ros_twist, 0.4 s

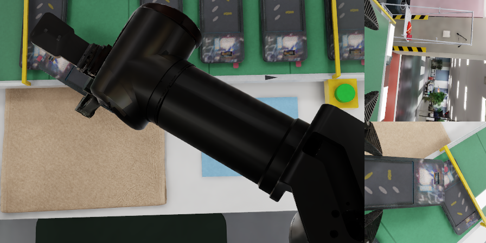R 514 -31 86, 20 33 -92, 84 -54 -1, 86. L 497 362 165, 100 9 -4, 9 -99 8, 95. Camera 341 -201 840, 12 2 -99, -2 -100 -3

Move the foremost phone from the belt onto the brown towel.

right_twist: {linear: {x: -0.057, y: -0.007, z: 0.000}, angular: {x: 0.01, y: -0.01, z: 0.71}}
right_gripper: {position: 0.070}
left_twist: {linear: {x: 0.000, y: 0.000, z: 0.000}, angular: {x: 0.00, y: 0.00, z: 0.00}}
left_gripper: {position: 0.095}
